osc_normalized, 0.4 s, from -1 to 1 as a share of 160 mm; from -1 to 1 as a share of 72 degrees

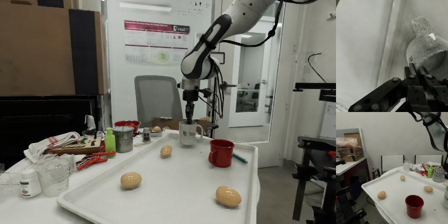R 625 -343 107, 0 0 -100, -17 99 0, 5. Camera 349 492 326, 42 -89 -18, -90 -43 1

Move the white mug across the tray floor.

[-0.226, 0.554, 0.253, 0.000, 0.000, -0.001, 1.00]
